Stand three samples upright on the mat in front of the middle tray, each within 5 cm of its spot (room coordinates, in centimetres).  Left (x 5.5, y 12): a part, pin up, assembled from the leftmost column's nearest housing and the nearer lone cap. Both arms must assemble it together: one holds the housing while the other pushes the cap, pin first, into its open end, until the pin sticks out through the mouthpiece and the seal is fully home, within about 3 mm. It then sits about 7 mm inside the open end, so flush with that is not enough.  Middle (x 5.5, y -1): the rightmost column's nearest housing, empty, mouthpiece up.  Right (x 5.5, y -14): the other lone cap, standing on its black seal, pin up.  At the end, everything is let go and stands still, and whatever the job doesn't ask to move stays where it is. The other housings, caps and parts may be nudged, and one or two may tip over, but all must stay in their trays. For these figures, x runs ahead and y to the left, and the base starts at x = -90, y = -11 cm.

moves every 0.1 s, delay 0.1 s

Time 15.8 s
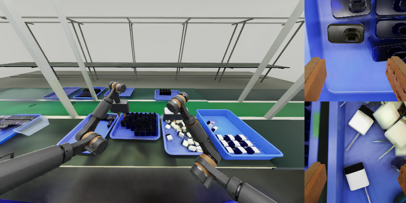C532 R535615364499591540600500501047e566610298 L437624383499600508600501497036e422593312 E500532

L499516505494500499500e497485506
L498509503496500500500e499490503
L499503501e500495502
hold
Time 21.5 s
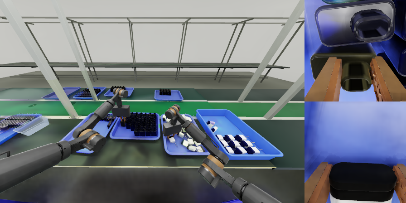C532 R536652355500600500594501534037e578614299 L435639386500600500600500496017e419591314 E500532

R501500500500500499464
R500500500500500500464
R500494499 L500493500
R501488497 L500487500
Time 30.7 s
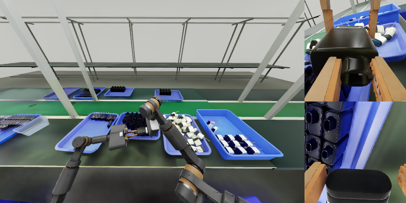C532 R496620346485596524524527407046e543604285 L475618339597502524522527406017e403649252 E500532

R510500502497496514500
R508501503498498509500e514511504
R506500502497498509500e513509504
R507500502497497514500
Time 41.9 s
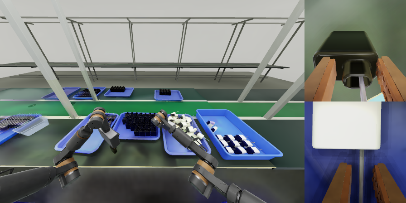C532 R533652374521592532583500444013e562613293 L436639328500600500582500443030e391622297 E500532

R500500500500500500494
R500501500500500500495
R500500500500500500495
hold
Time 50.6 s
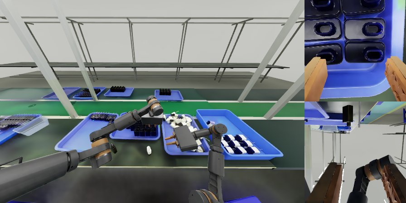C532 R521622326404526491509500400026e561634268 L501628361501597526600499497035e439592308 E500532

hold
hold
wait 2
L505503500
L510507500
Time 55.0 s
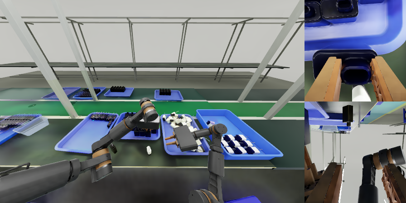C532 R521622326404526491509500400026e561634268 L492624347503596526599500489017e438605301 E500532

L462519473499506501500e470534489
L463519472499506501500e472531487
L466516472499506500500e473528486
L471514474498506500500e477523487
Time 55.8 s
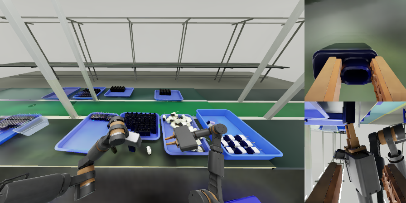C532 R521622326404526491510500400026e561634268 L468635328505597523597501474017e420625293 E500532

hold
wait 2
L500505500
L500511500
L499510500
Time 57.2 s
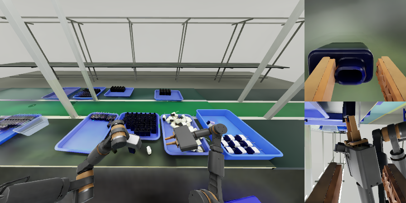C532 R521622326404526491510500400026e561634268 L468639327506597524597501474030e420629289 E500532

hold
hold
hold
L500493500
L500486500
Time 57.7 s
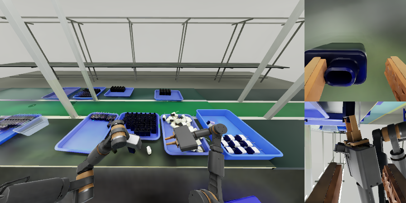C532 R521622326404526491510500400026e561634268 L468639327505597523597501474035e421628289 E500532

L500473504e520487507
L501462508e525479512
L503461512
L501463516
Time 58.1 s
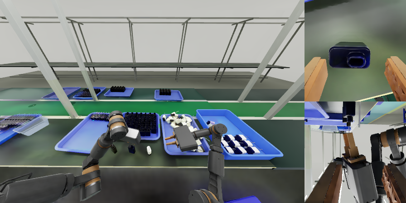C532 R521622326404526491510500400026e561634268 L467627329505597523597501475035e427623293 E500532

L500479510
L501495503
hold
hold
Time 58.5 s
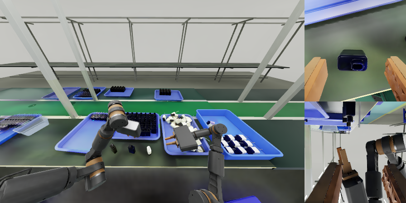C532 R521622326404526491510500400026e561634268 L468619333505597524597501475035e430616297 E500532

hold
hold
hold
hold
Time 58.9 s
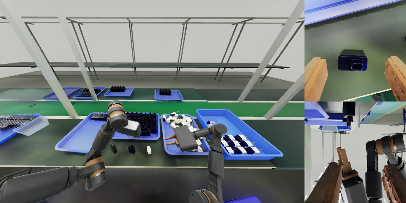C532 R521622326404526491510500400026e561634268 L468619333505597524597501475035e430616297 E500532

hold
hold
hold
hold
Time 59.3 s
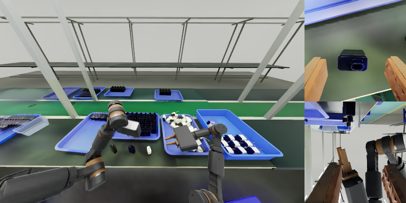C532 R521622326404526491510500400026e561634268 L468619333505597524597501475035e430616297 E500532

hold
hold
hold
hold
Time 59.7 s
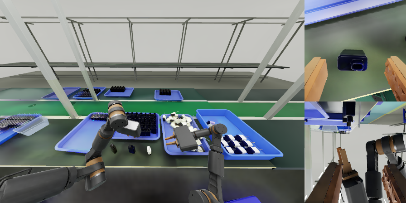C532 R521622326404526491510500400026e561634268 L468619333505597524597501475035e430616297 E500532

done
